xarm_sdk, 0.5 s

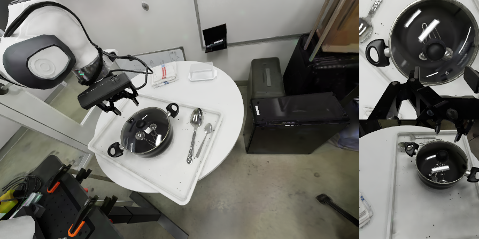R 508 -32 253, 0 1 -100, -86 51 1, 70. Camera 391 -463 604, 35 49 -80, 52 -81 -26
arm.set_servo_cartesian([507.9, -32.2, 252.5, 179.5, 0.6, -120.8])
arm.set_gripper_position(676)

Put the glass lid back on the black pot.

arm.set_servo_cartesian([499.1, -33.0, 291.3, 179.9, 0.3, -120.5])
arm.set_gripper_position(674)
